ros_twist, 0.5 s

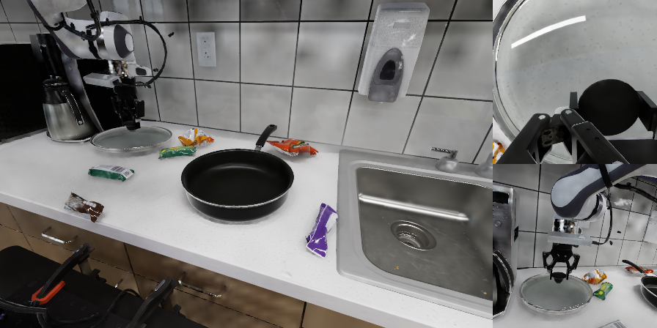R 652 339 73, -7 1 -100, 14 99 0, 59. Camera 9 -335 362, 83 30 -47, 34 -94 1

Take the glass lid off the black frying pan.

twist: {linear: {x: -0.002, y: -0.004, z: -0.037}, angular: {x: 0.00, y: 0.00, z: 0.00}}
gripper: {position: 0.019}
